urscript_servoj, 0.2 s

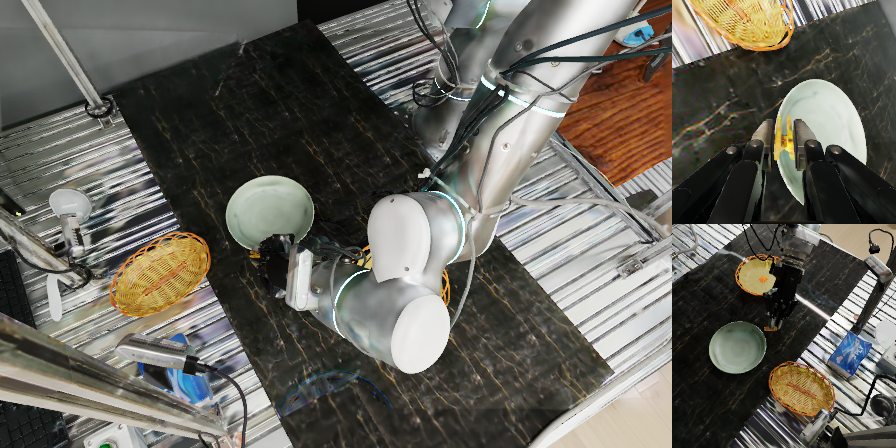R joints 61 -39 -18 112 -39 29 95, 570 150 104, 28 -72 -64, -46 -68 57, 13. Camera 611 507 894, -24 -39 -89, -88 47 3
servoj([1.0693, -0.6720, -0.3108, 1.9601, -0.6829, 0.5016, 1.6558])
rq_move(219)

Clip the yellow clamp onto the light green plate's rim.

servoj([1.0744, -0.6745, -0.3171, 1.9606, -0.6847, 0.5007, 1.6563])
rq_move(254)
